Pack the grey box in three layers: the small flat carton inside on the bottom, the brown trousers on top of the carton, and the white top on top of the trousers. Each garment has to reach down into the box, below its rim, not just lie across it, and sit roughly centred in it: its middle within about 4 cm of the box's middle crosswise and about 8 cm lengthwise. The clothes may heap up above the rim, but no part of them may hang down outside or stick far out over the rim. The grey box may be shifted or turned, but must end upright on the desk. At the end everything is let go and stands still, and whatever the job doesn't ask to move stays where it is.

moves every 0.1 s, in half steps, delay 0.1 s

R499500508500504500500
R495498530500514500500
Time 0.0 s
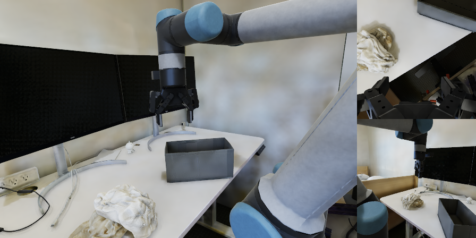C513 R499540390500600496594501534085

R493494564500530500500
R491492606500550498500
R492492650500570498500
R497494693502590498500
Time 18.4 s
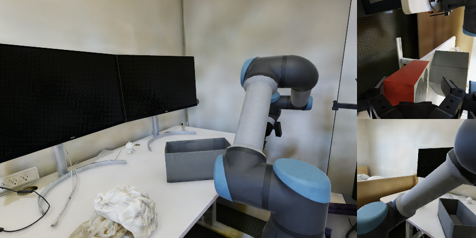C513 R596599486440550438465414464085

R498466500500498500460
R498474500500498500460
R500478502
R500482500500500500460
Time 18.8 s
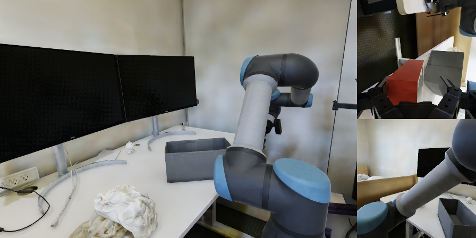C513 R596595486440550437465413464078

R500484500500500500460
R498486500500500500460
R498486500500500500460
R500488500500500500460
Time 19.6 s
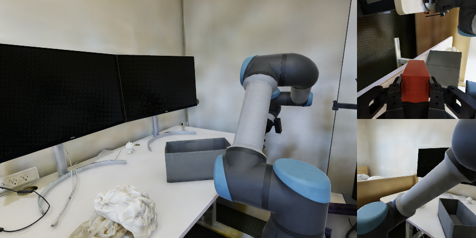C513 R596594486440549437466413464035

R500494500
hold
hold
hold
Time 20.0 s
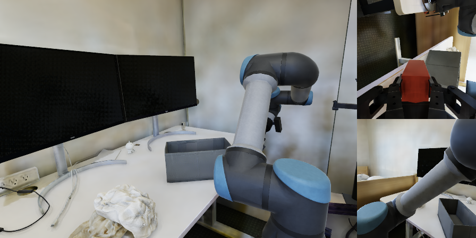C513 R596593486440550437465413464035

hold
R492486499502502498490
R469446493503506494490
R437390483505514487490
R399334467506522481490
R365292445509530477490
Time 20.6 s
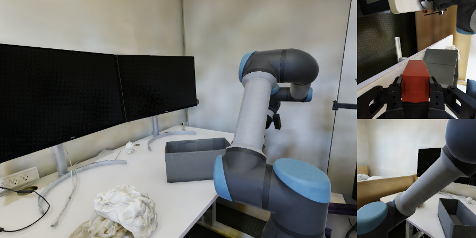C513 R594589485440551438463414464035

R387328451508526481490
R372322434508528481490
R370332421508528483490
R370344415508528483490
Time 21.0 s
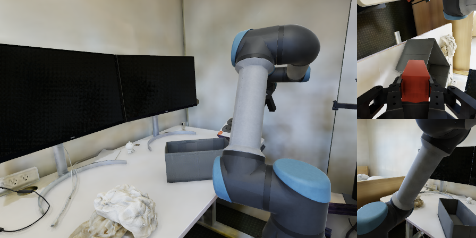C513 R578564479439560448450420466035

R389374426507524487490
R421416445505518492490
R452452465502510496490
R474478481
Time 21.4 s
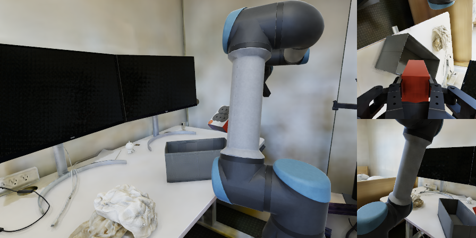C513 R566548471438565455443424469035

R487492491
R492498495
R496500498
hold
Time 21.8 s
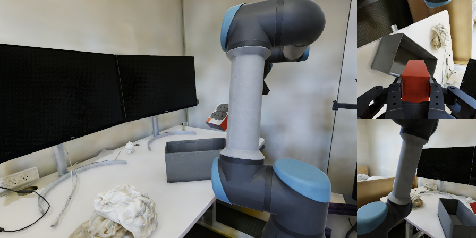C513 R563545469438566457441425470034

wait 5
R494502499500502498490
R476502495501504492490
R451502489502508486490
R418504479503514476490
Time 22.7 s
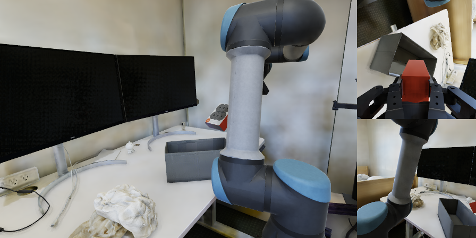C513 R562545469438566457441425470034

R387504468505518470490
R362504457508524465490
R341504442510530463490
R329504429512534465490
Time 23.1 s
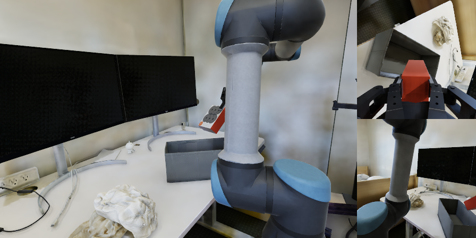C513 R552546466442572461432431473034

R326506417513538469490
R327506407515540473490
R338506400516540480490
R352506399516538486490
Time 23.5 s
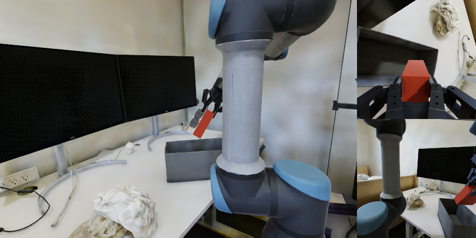C513 R532547457449582473420443481034

R373504406515532492490
R398504418513528495490
R426502438510520497490
R452502459506514499490
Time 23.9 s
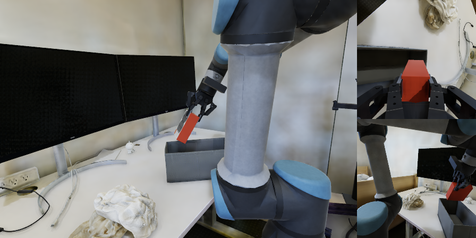C513 R513547444451586487414450491034

R472500477504508498490
R485500488
R492500495
hold
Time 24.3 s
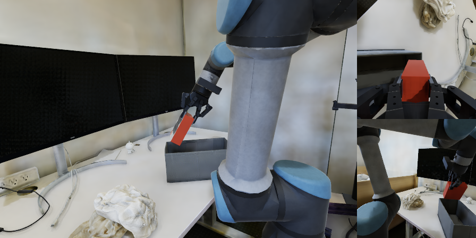C513 R509548441451587490414450493034

hold
hold
hold
hold
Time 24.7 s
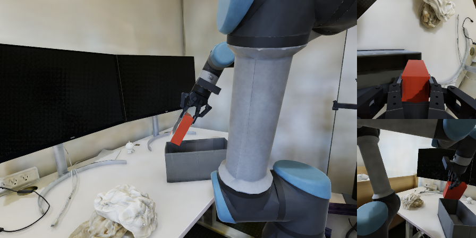C513 R508548440451587491413450494034

hold
R500512500
R498524498502498500490
R496530498
R496538498
R496544498
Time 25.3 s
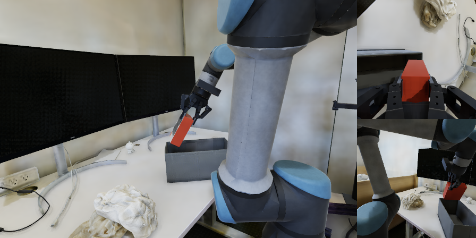C513 R508549440451587491413450493034

R496548498
R498550500
R498552500
R498552500
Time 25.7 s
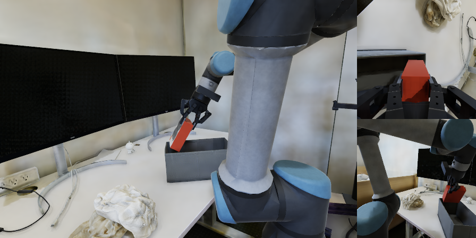C513 R508555440451587492413451492034

R498552500
R498542500
R498542500
R498542500
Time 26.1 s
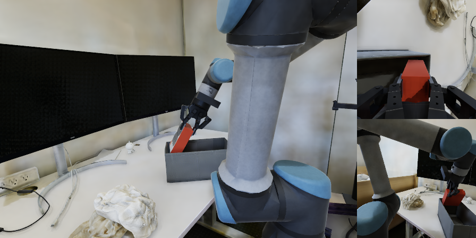C513 R508560440451587492413451492034

R498546500
R498548500
R498550500
R498552500
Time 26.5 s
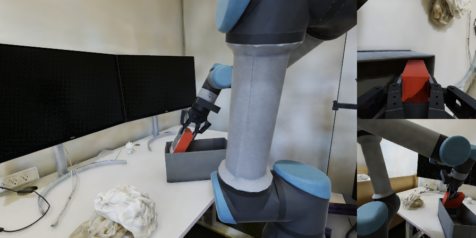C513 R507566440451587492413451492034

R498552500
R498542500
R498542500
R498542500
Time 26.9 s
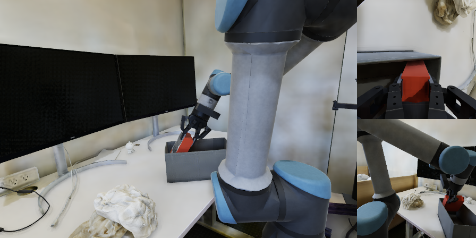C513 R507571440451587492413451492034

R498546500
R498548500
R498550500
R498552500
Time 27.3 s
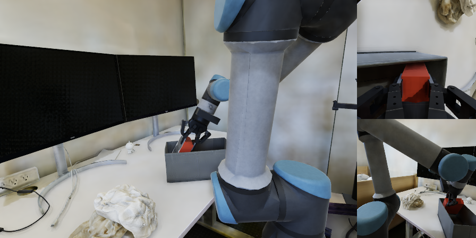C513 R507576440451587492413451492034

R498552500
R498542500
R500530500
R500520500
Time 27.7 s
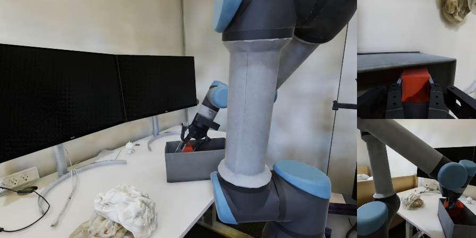C513 R507582440451587492413451492034

R500512500
R500508500
R500506500
R500504500
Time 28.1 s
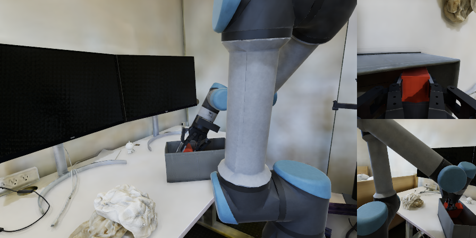C513 R507583440451587492413451492034

R500504500498500502540
R500502500500500502540
R495508510502500502540
R490512519504502500540
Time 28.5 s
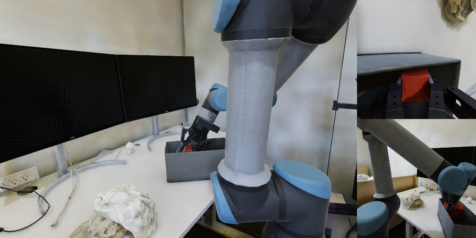C513 R507584440451587491414450492034

R487516529504504500540
R482520534506504501536
R482520536506504501521
R493522529506502501511
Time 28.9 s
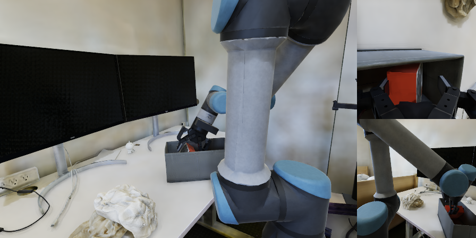C513 R506586443450587493414450493074

R506524523504502500511
R516528516504502500506
R525532509
R528532505
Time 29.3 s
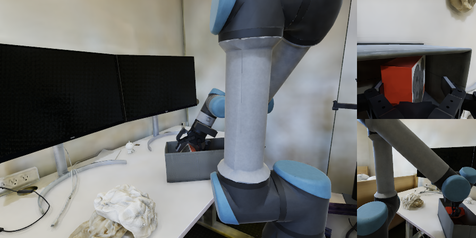C513 R506589446450586495414450492085

R532532503
R532532503
R534534504
R534534504
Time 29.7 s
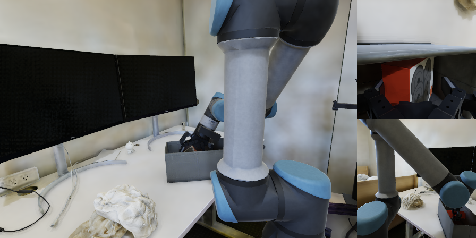C513 R509593446450586496414450493085

R528530503
R528528503
R528528503
R530526503
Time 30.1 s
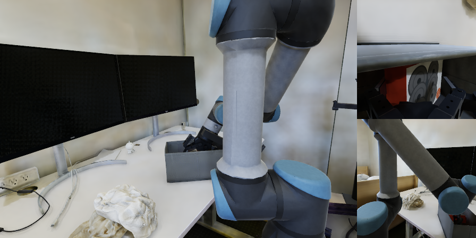C513 R512597446450586496414449493085

R528526503
R526524503
R526516503
R526510503
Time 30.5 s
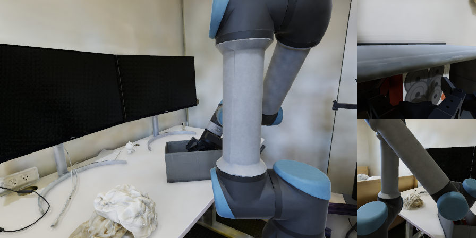C513 R516600447450586496414449493085

R526506503
R526502503
R520502502
R516488502
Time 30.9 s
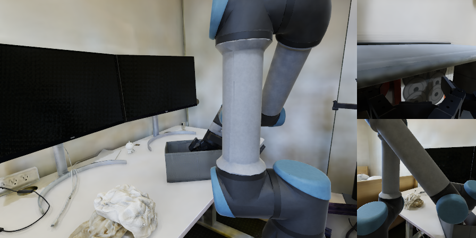C513 R519601447450586496414449493085

R514476500
R512464501
R512460501
R510468503
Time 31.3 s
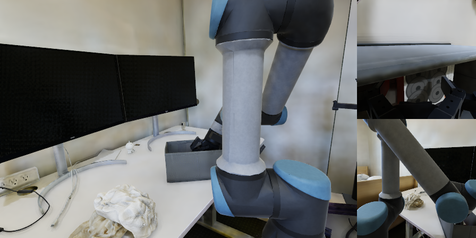C513 R520600447449586496414449493085

R506476503
R504484504
R504488504
R504492504
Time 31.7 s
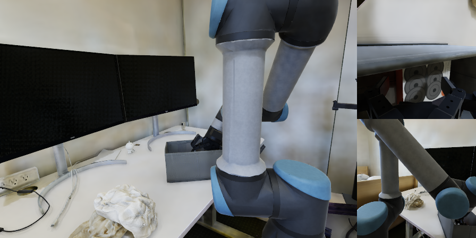C513 R521597447449586495414449493085

R504492504
R504494504
R502496504
hold
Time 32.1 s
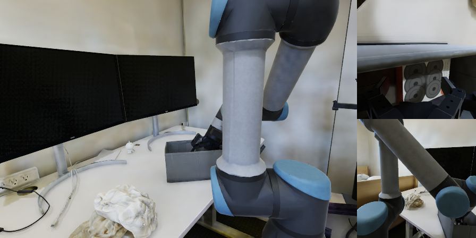C513 R521596447450586496414450493085

hold
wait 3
R498486502499498492500
R497446506497496475500
R497386510497496455500
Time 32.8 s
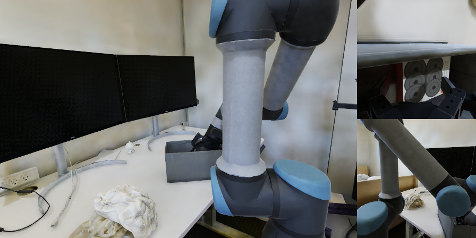C513 R521595448451587496413451492085

R493322505501498438500
R492284497508500430500
R493296491511502439500
R495346487509502457500
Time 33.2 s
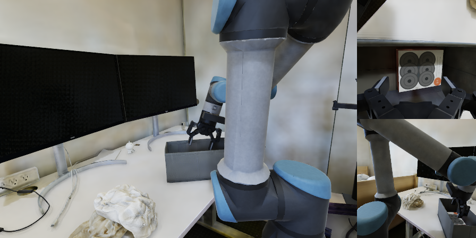C513 R521579449471596495405471491085

R497400490507502473500
R499446492504500486500
R498472496503500494500
R498488496
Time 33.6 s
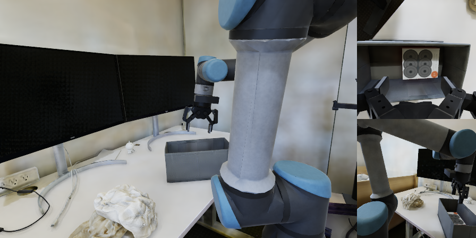C513 R520564448485599498401485491085

R498494498
hold
hold
hold
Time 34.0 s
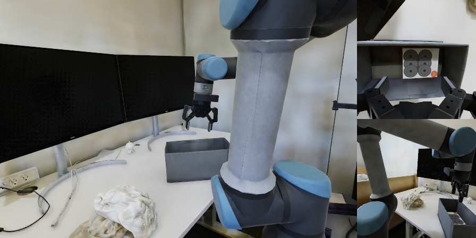C513 R520562447486599499401486491085

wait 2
R498502500
R489502495498504498500
R473504489498506498500
R454506481496510498500
R435508473494516495500
R416508463494520495500
R399510451493524493500
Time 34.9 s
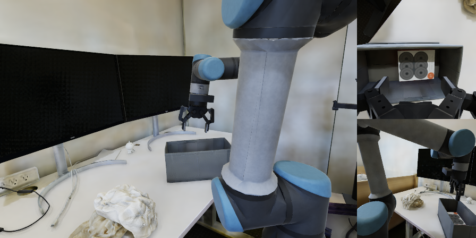C513 R515563445487599498401487495085

R384512439493526491500
R373512428493530491500
R364514415495532489500
R360516402495534489500
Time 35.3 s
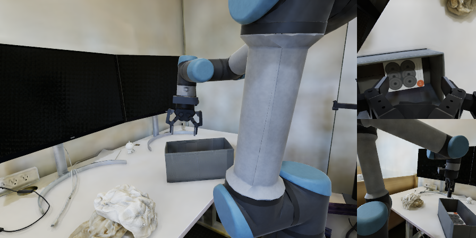C513 R502564438490599496401490506085

R357516390497536490500
R358516378497536490500
R361518370499538490500
R368518361501538490500
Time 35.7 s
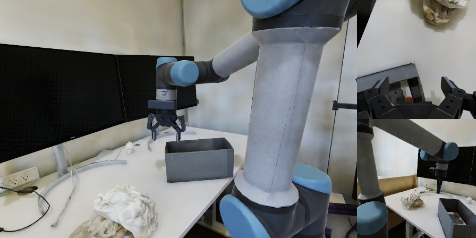C513 R487566427493600496402494519085

R375518358501538490500
R385518355503536490500
R395516356503534492500
R409516359503532492500
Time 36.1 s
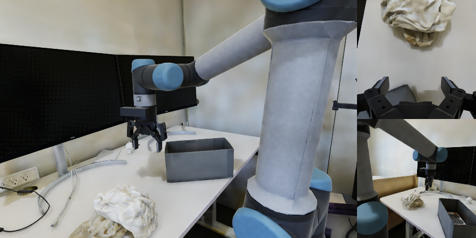C513 R470568409497600497407498536085

R420514367505528494500
R433514378505526494500
R445512395504522496500
R457510415502518496500
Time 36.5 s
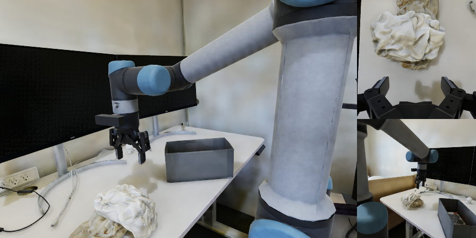C513 R460569392499600499412500547085

R470508438502512498500
R482506462502508498500
R488504479
R493502489
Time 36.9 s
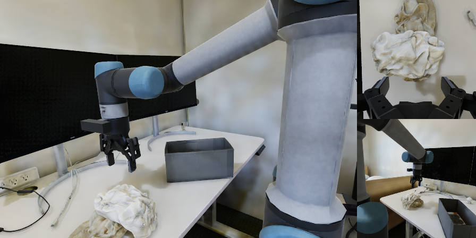C513 R456570384500600500415500552085

R496502496
hold
hold
hold
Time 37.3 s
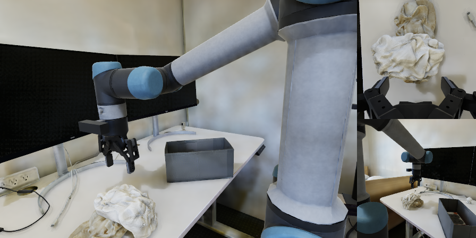C513 R455570383500600500415500553085

hold
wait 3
R495508493500498500465
R489516487500496500465
R490520485500496500465
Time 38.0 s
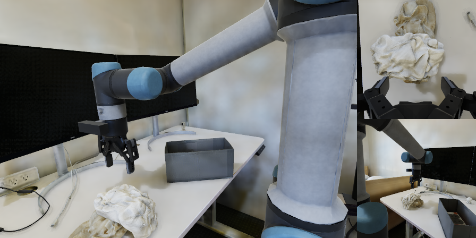C513 R455571383501600500415500553085

R488524481500494500490
R488528479498494500472
R488528479498494500487
R488530479
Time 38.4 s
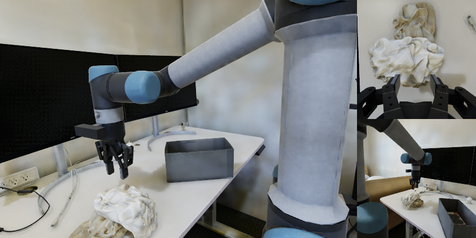C513 R453573381500600500414500551050

R490528479498494500500
R490526479
R492524481
R496520483
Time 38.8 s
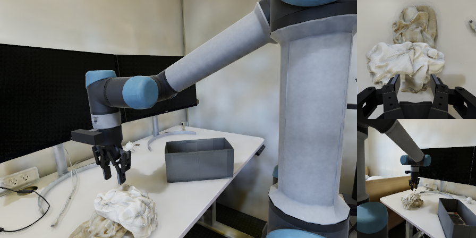C513 R451576379500600500413500549050

R497520488
R501520490
R501522494
R503522494
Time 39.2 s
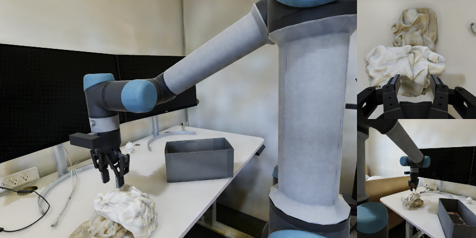C513 R450578378500600500413500548050

R502520496
R504520496
R504518496
R504516496
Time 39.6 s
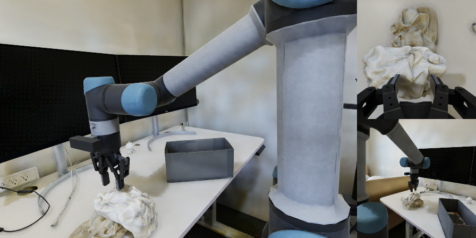C513 R450580378500600500413500548050

R504516496
R504514496
R504514496
R504514496
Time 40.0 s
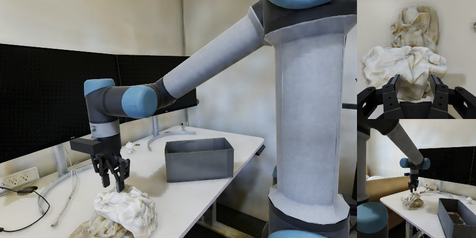C513 R450581377500600500413500548050

R502514496
R502514496
R502512496
R504512496
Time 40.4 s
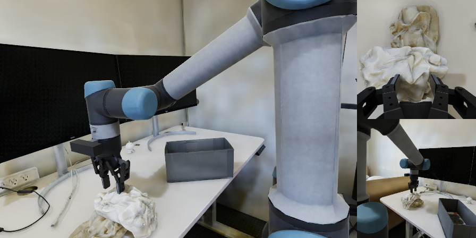C513 R450582378500600500412500548050

R504512496
R504510496500498500460
R504508496500498500460
R504506496500498500460
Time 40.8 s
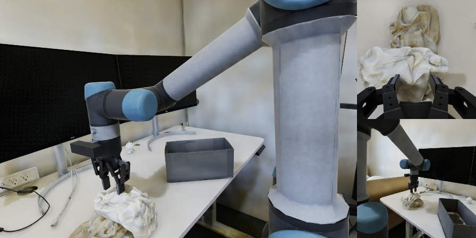C513 R450583377500600500412500548050

R504504496
R504504496500500498460
R504502496500500498472
R502500498500500498478
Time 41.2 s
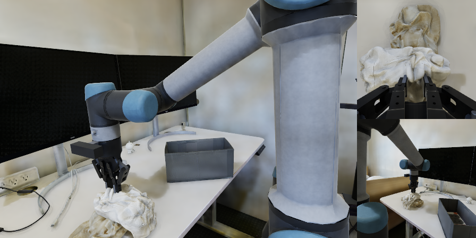C513 R450583377500600500412500548022

R502500498498500500478
R502500500498500500478
R500498500500500500481
R500498500500500500482
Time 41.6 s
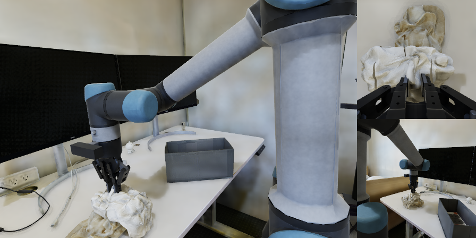C513 R451584377500600500412500548018

R500498500500500500482
R500498502500500500482
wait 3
R498496502
R493494505500494500490
R489488511500488500490
R484482518500480500490
